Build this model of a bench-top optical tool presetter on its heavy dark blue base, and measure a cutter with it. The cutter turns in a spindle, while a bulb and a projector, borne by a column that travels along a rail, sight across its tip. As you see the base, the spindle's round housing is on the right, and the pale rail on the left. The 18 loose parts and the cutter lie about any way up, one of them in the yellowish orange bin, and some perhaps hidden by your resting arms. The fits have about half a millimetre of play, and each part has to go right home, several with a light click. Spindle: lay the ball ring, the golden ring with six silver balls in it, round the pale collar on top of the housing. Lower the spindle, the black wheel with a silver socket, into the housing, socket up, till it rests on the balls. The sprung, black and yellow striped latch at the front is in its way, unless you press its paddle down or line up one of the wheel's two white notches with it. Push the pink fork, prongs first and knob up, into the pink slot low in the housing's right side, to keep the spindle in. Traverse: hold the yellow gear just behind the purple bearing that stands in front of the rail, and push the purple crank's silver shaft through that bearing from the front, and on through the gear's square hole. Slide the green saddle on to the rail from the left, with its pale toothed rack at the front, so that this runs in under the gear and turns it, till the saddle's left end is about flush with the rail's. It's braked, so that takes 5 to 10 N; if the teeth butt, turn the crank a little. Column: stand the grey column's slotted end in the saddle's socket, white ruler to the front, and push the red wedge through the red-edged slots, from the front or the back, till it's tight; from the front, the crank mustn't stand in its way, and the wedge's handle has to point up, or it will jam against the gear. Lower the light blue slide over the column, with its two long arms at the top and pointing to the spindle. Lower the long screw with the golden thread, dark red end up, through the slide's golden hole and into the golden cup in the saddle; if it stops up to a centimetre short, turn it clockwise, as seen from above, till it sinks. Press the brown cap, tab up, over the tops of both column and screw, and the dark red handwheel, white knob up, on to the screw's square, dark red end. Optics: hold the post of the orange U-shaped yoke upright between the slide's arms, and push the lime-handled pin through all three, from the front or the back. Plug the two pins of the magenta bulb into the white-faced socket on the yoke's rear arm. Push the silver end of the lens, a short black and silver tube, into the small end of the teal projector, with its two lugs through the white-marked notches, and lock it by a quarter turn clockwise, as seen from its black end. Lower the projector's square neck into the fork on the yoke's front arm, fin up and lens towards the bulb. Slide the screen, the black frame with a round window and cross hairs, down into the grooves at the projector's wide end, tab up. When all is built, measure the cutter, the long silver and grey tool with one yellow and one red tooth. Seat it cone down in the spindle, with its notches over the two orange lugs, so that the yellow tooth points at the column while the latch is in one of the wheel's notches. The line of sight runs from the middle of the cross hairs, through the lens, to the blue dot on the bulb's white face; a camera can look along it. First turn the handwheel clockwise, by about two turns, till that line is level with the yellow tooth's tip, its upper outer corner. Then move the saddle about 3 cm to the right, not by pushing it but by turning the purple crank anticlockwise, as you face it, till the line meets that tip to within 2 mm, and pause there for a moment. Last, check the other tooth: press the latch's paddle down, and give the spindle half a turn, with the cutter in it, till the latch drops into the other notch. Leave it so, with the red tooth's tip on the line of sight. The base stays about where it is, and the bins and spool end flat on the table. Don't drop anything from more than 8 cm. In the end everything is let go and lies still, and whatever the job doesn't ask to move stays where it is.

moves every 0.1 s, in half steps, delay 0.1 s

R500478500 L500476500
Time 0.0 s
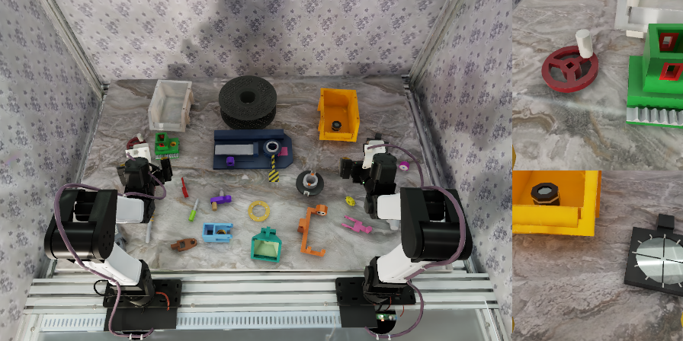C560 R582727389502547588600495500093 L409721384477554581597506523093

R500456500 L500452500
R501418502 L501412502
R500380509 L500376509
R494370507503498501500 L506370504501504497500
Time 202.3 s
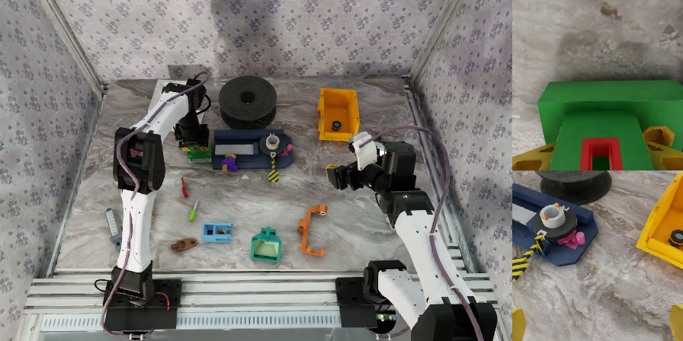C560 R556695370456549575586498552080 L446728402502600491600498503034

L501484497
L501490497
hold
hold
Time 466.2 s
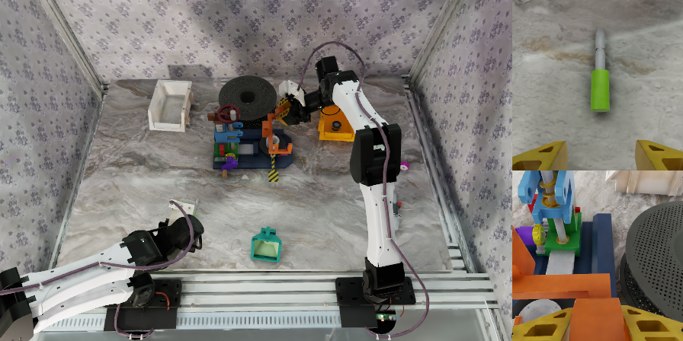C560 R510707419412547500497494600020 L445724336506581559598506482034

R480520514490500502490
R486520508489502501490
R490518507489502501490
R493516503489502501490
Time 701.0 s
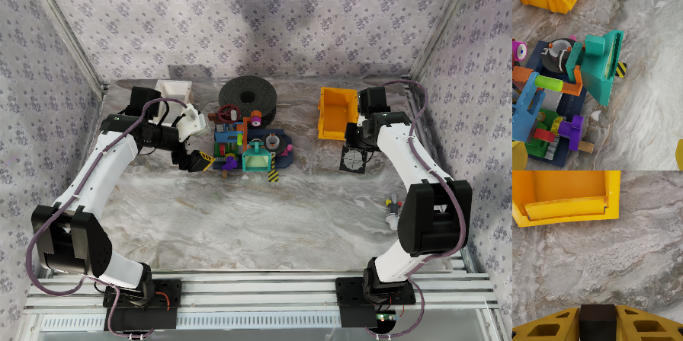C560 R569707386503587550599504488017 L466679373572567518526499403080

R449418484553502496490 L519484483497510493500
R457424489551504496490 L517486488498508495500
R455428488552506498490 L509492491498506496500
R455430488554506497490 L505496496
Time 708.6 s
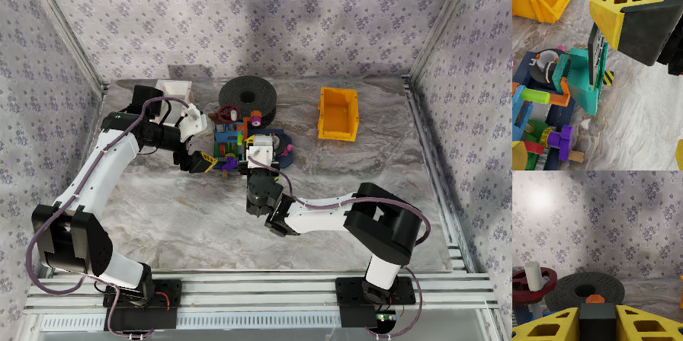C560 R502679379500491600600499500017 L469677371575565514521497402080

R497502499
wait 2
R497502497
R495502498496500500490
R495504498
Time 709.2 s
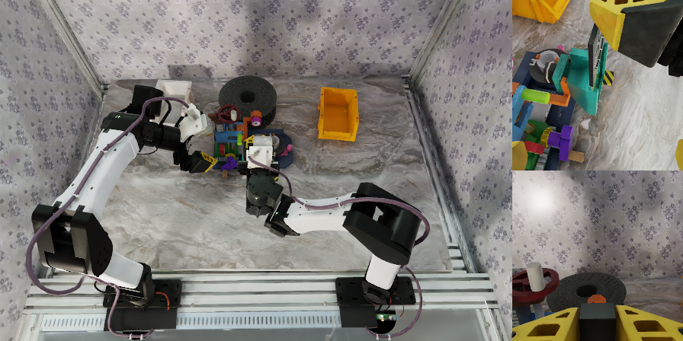C560 R501679379500491600600502501017 L469677371575565514521497402080

hold
R503504501496502495490
R503506501497502493490
R503504501497502493490
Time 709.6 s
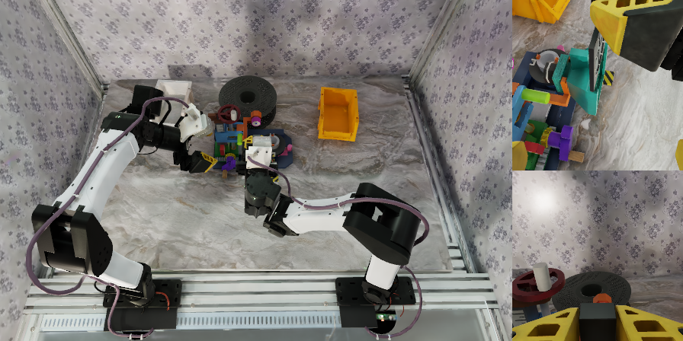C560 R501680379500492600600502501017 L469677371575565514521497402080

R503502501498502495490
hold
R504502500
R504502500
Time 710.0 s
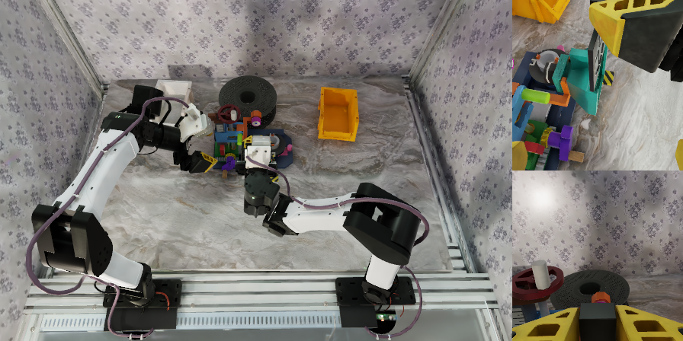C560 R501680379500493600600501500017 L469677371575565514521497402080

R504500500
R504500500
hold
hold
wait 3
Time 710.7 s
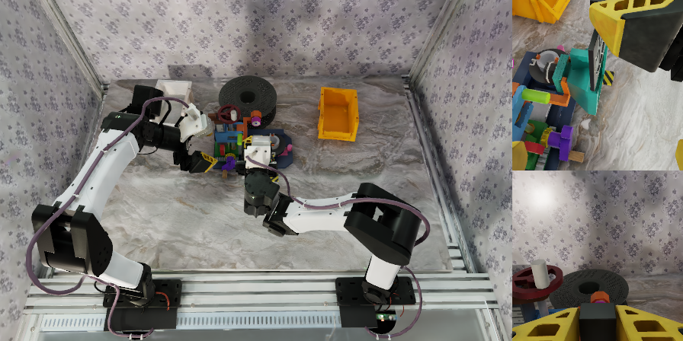C560 R501680379500493600600500500017 L469677371575565514521497402080

hold
hold
hold
hold
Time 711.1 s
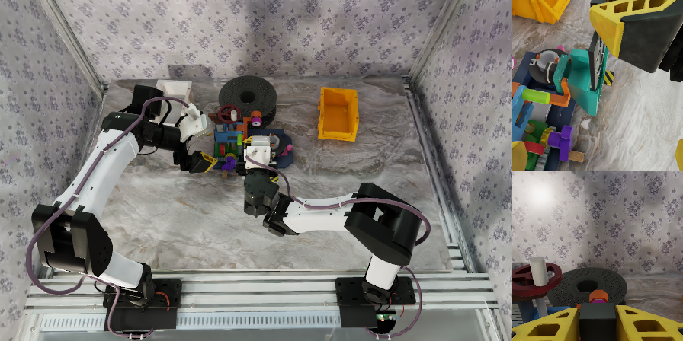C560 R501680379500494600600499500017 L469677371575565514521497402080

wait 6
R502500499
R502502499502502504490
R502506499
R504508498
R504510498
R502510499
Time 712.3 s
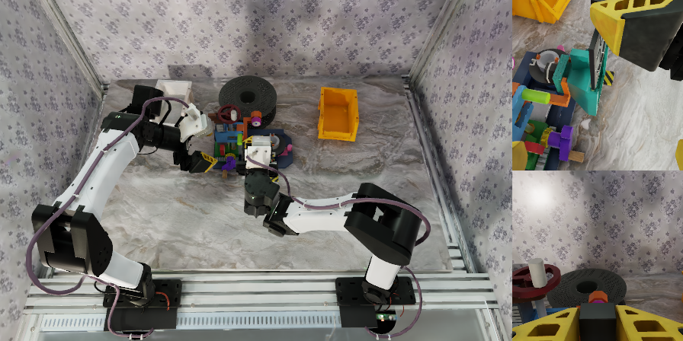C560 R502680379501493600600501499017 L469677371575565514521497402080

R500510500
R500510500
R500510500
R500510500
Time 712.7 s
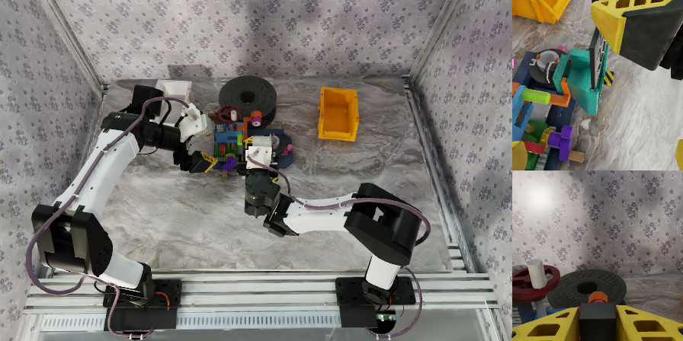C560 R502680379501493600600501499017 L469677371575565514521497402080

R498510501
R497510499
R496512502
R496510500
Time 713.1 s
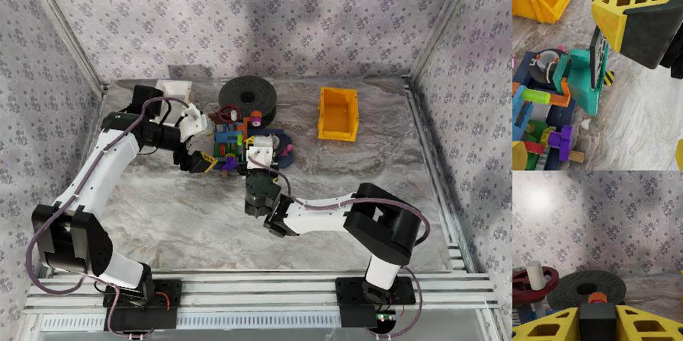C560 R502680379502492600600502499017 L469677371575565514521497402080

R496508500
R497506499
R497506499
R497504499
R497504499
R497504499
R497504499
R497504499
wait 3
R500506500
R500508500
R500510500
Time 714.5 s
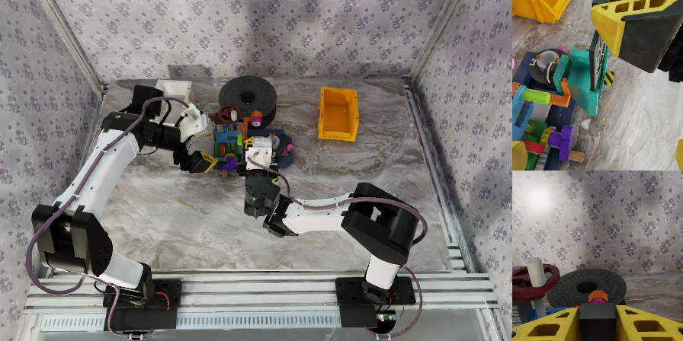C560 R502681379501492600600502499017 L469677371575565514521497402080

R500514500
R500512500
R502510499
R504504498
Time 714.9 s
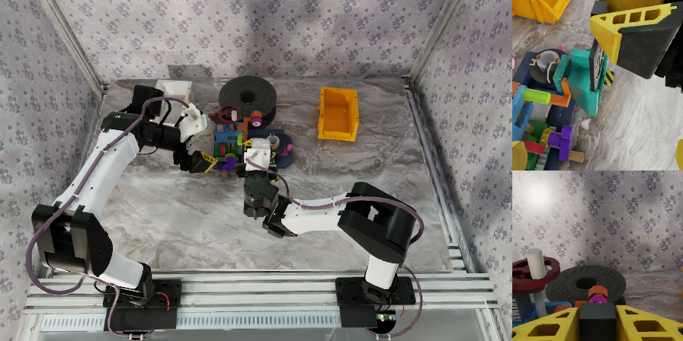C560 R501683379501493600600500499017 L469677371575565514521497402080

R504500498
R504498498
hold
hold
hold
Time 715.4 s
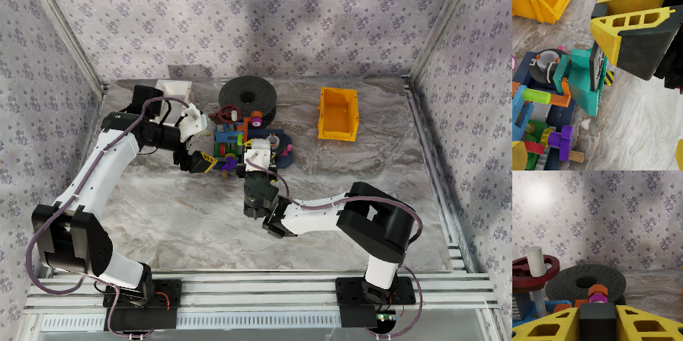C560 R501683379501493600600500499017 L469677371575565514521497402080

hold
hold
hold
hold
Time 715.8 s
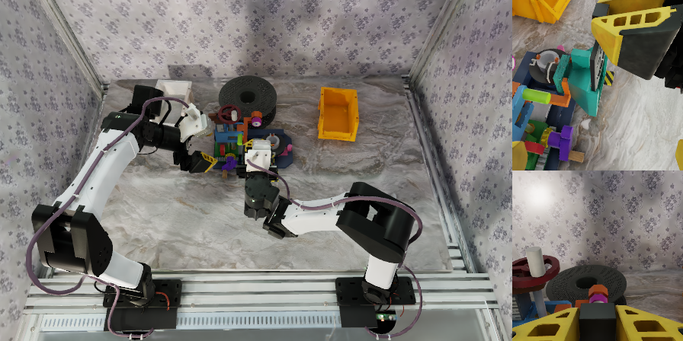C560 R501683379501493600600501499017 L469677371575565514521497402080

R497506499501502497508
R496512500500502496500
R498518501499502498500
R501516502
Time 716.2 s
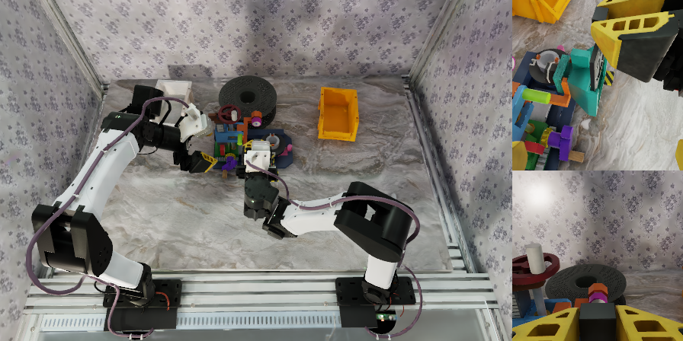C560 R501685379501493600600499499018 L469677371575565514521497402080

R505514502500502509500
R507518501501502513500
R503520501500502509500
R500520500501502506500
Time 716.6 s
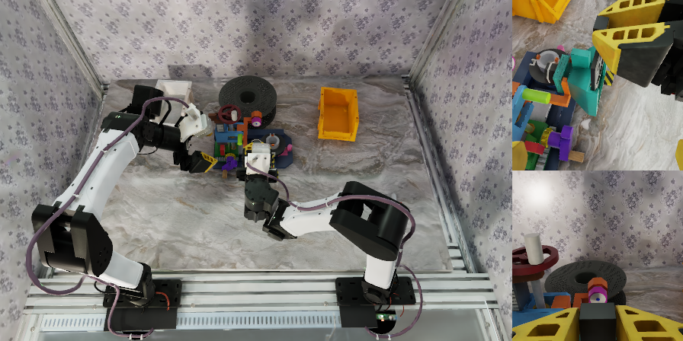C560 R501688378501493600600500499018 L469677371575565514521497402080

R501510502
R498508501501502502500
R498506501501502497500
R498504501
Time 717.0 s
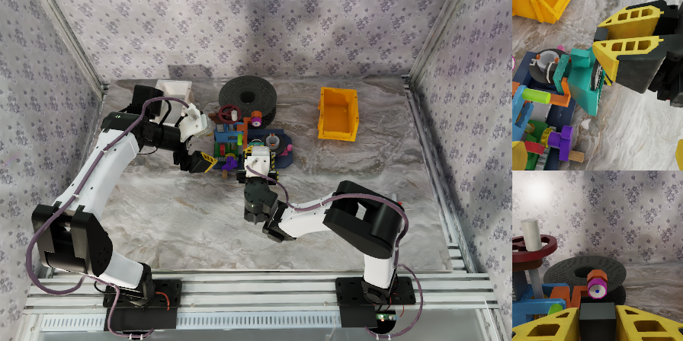C560 R501691378501494600600499499018 L469677371575565514521497402080

R501506502501502502500
R504508505501502508500
R504508505501502508500
R503504503501502506500
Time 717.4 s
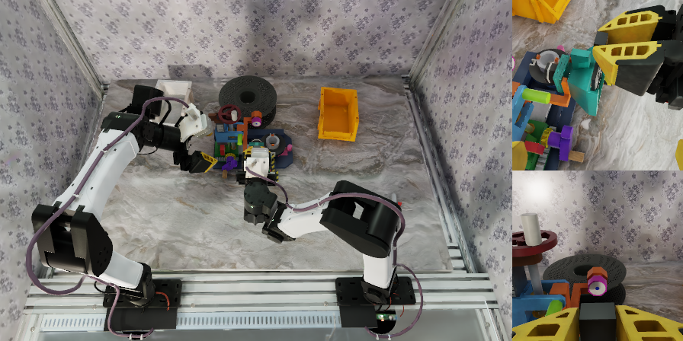C560 R501692378501494600600499499018 L469677371575565514521497402080

R503500503
R503498503
R503498503
R503498503
R503498503
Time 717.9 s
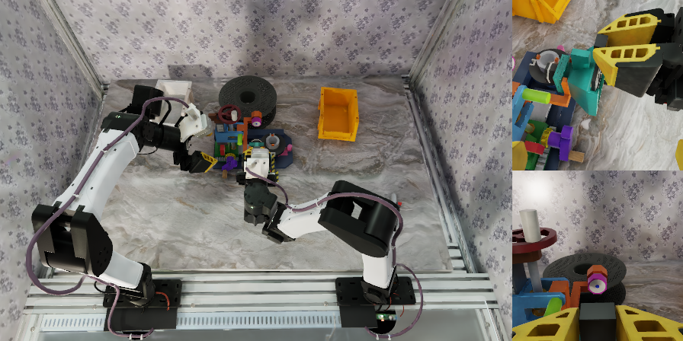C560 R501692378501494600600499499018 L469677371575565514521497402080

R502498504
R502498504
R502498504
R502498504
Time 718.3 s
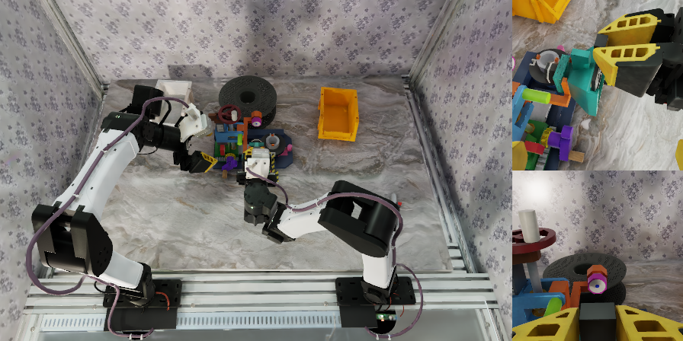C560 R501692378501494600600500499018 L469677371575565514521497402080

hold
hold
hold
R496504500501500497500
R495510498502500495500
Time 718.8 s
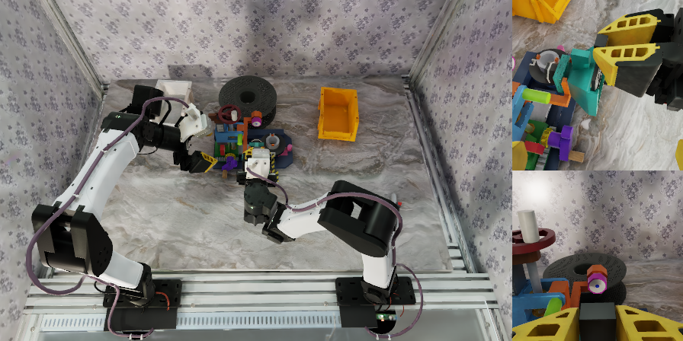C560 R501692378502494600600501498018 L469677371575565514521497402080

R496514500
R496518502500498496500
R496522502497498499500
R497528503497496503500
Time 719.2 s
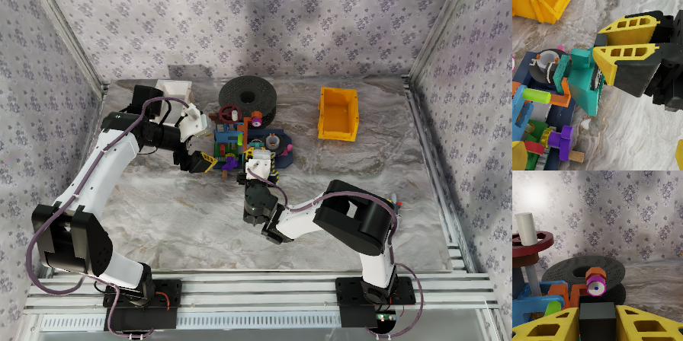C560 R502693378503492600600504497018 L469677371575565514521497402080

R496532502497496499500
R494536501496496495500
R491540500496494491500
R491544500494494487500
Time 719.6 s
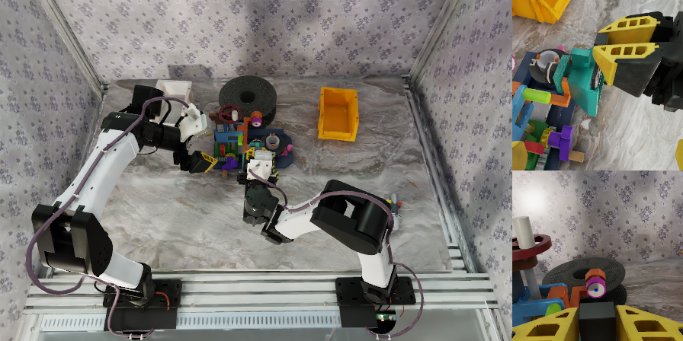C560 R502693378505490599600507496018 L469677371575565514521497402080

R492544501494494487500
R491544500493494485500
R491542500491494484500
R491540500491494484500
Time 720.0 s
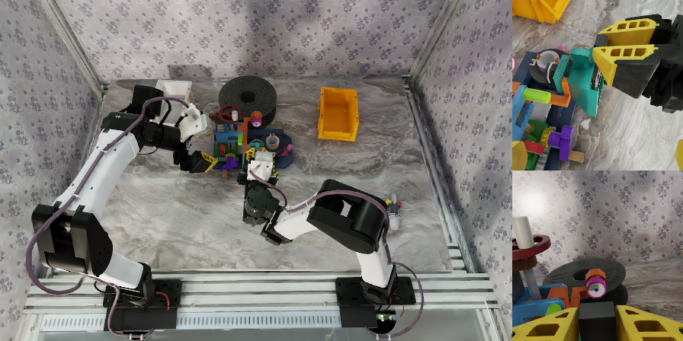C560 R502694379505490599600508496018 L469677371575565514521497402080

R491540500491494484500
R491540500491494484500
R491536500492494486500
R494530501494494487500
R496514500497496493500
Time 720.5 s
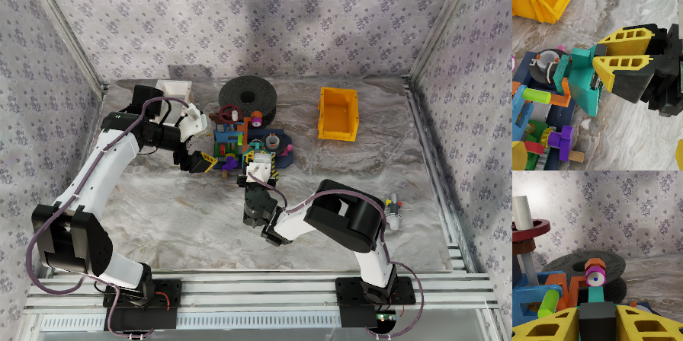C560 R501699379503493600600503497018 L469677371575565514521497402080

R497496499
R497496499
R498494501
R498496501
R497494499
R497496499
R497496499
R498496501
R497496499
R498496501
R500498500500500500490
R502502499
R502502499500502500514
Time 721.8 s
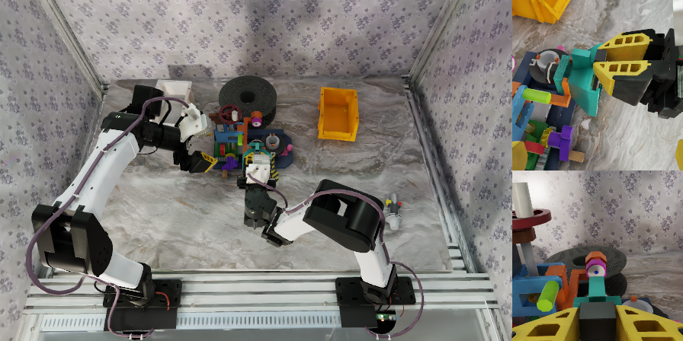C560 R501699378502493600600503498017 L469677371575565514521497402080

R502500499500502500514
R503500501500502500511
R504494500
R505494502502504504500
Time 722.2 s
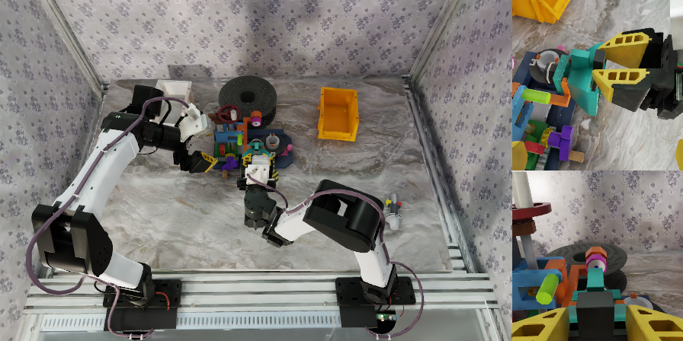C560 R501700378501494600600500499030 L469677371575565514521497402080

R504494500502504504500
R503494492
R500494487
R503494479502504504500
R502494471
R504494470502504505500
R505490473502504505500
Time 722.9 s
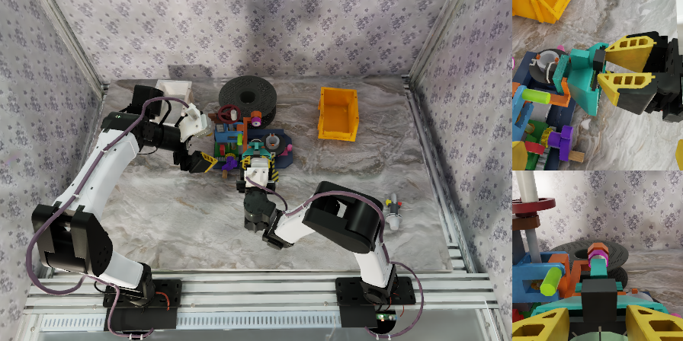C560 R500702376500495600600498500030 L469677371575565514521497402080

R507482477504506509500
R507480477504506509500
R506476475505506511500
R509474476506506513500
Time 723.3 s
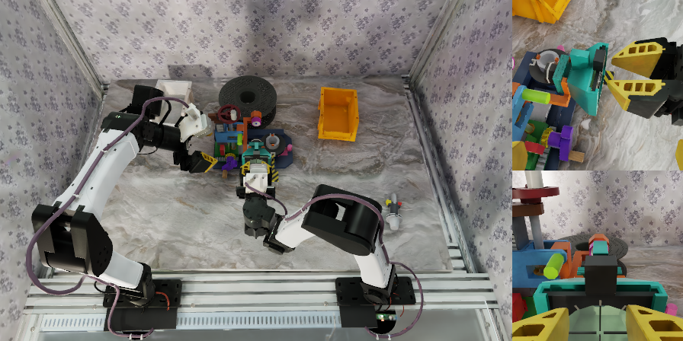C560 R500703373499496600600496501030 L469677371575565514521497402080

R510472482506508513500
R509468487507508515500
R509466491507506516500
R507466492507506516500
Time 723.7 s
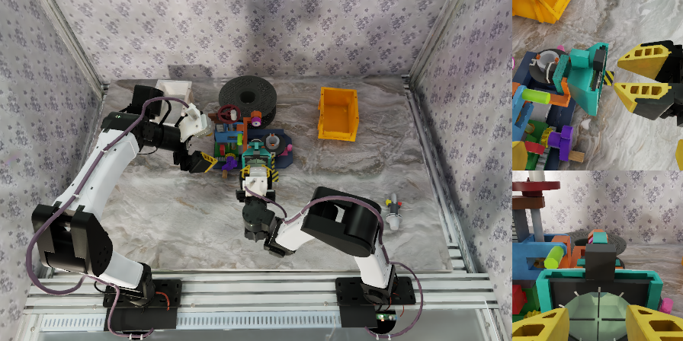C560 R500704371500496600600495500030 L469677371575565514521497402080

R506466493507506516500
R506466493507506516500
R504468494506504517500
R503472497504504514500
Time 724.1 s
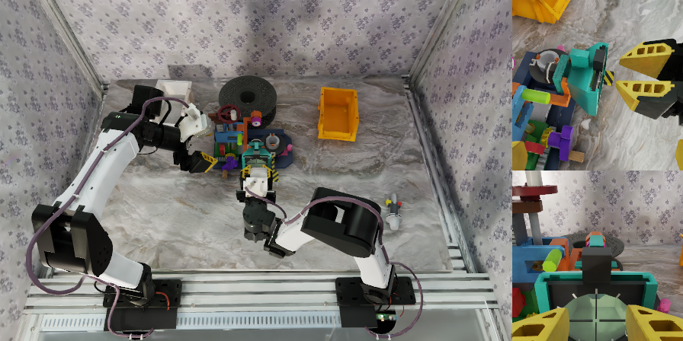C560 R501702371502495600600498498030 L469677371575565514521497402080

R502476499503502512500
R500486500503500507500
R496494502
R496498502
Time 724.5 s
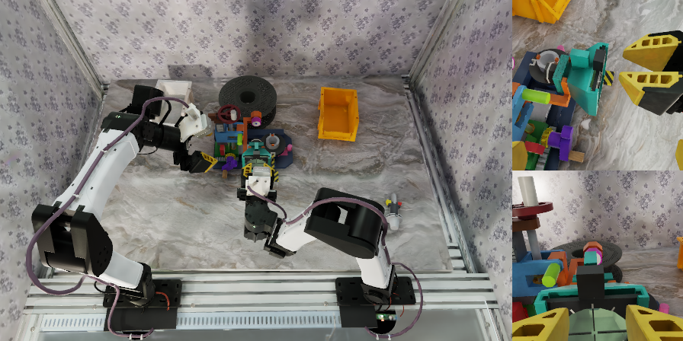C560 R502699370503493600600503497030 L469677371575565514521497402080

R496502502
R496504502
R496502502
R496504502
R498504501
R498502501
R498504501
R496502502
hold
R501482497499500498506
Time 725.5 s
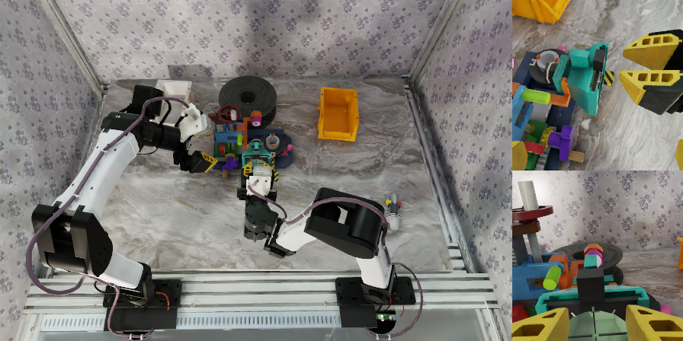C560 R501699370503493600600503497030 L469677371575565514521497402080

R507464492499500498506
R515436489498500496509
R519416485498500496507
R539412504496502486509
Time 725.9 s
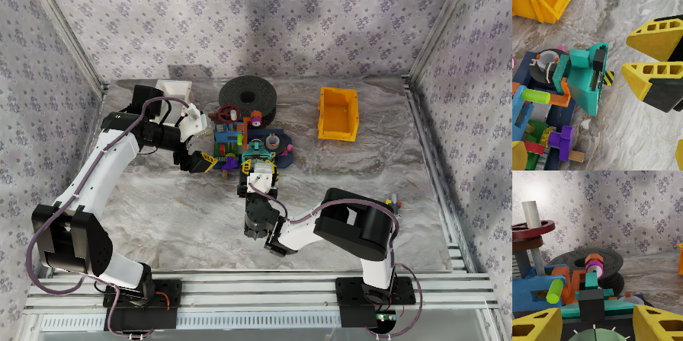C560 R503690370503492600600506498041 L469677371575565514521497402080

R554422526492504477506
R576434551486508465509
R590440567484508459507
R586458560481506458510
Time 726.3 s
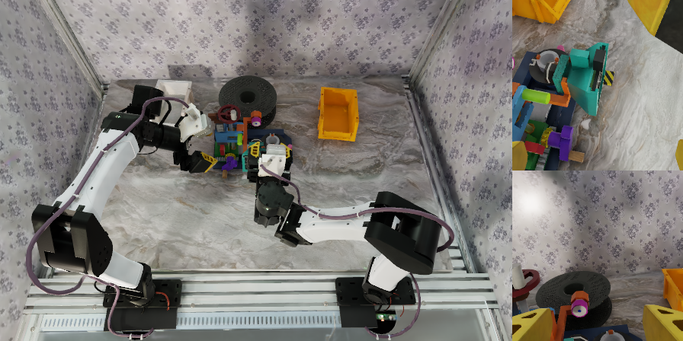C560 R514674375508493599600501492052 L469677371575565514521497402080

R574476546479500459507
R563490537475498461500
R542502525480496470500
R549498521479498474506
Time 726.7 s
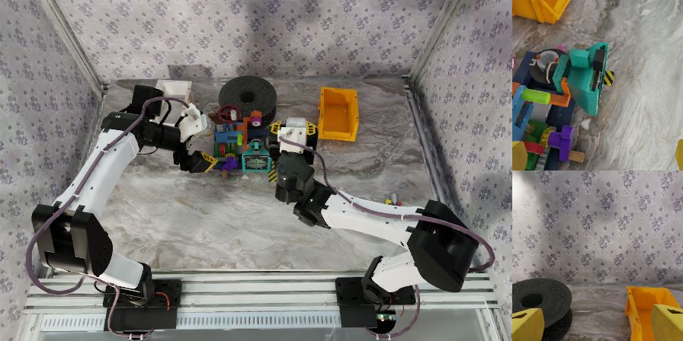C560 R527667382511498599598487489059 L469677371575565514521497402080

R559496519479498474506
R579486523478502475500
R562486516484502483500
R561492508482500484500
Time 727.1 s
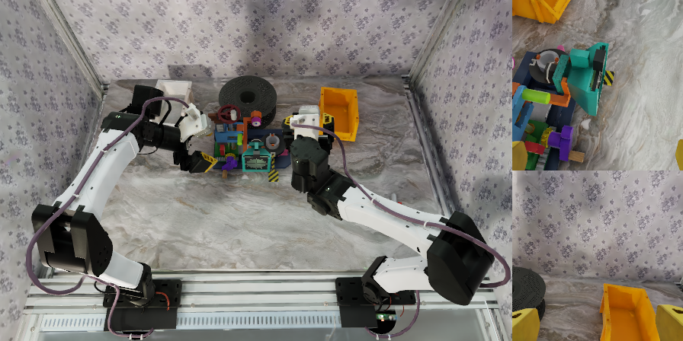C560 R537664385514505599597477488064 L469677371575565514521497402080

R566504505476500482500
R584500506474502481500
R569496502481502487500
R566502494479500488500
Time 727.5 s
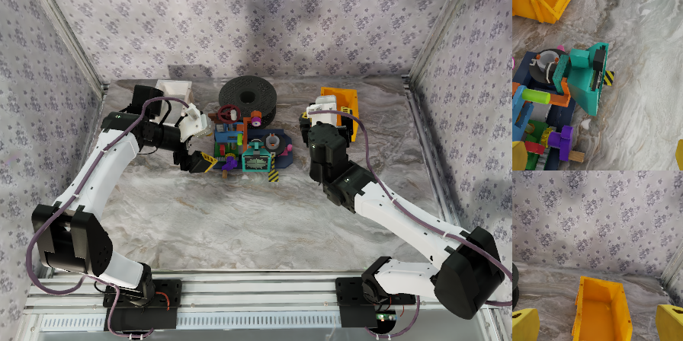C560 R549662386517512598594470487064 L469677371575565514521497402080

R569512488474500487500
R584512486472502486500
R569506486479504492500
R563512478478502495500
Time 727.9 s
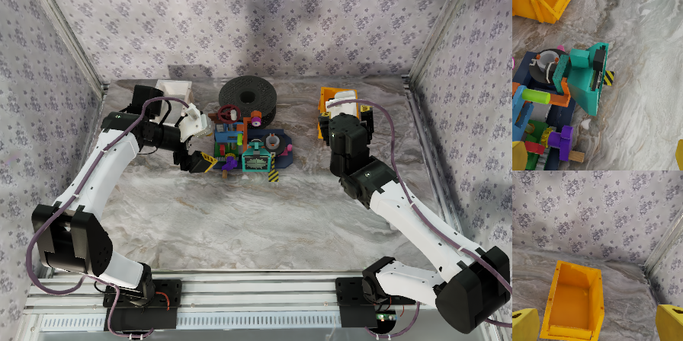C560 R561662385521521596592464488064 L469677371575565514521497402080

R565522473475500494500
R582524467472502495500
R564516471479504497500
R554520464478502499500
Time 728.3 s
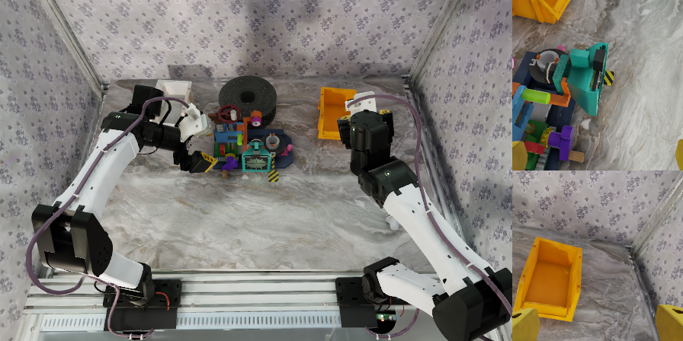C560 R573665382524531592591461489064 L469677371575565514521497402080

R553530458476500500500
R570536451472504502500
R556526459479504503500
R543536454477502504500
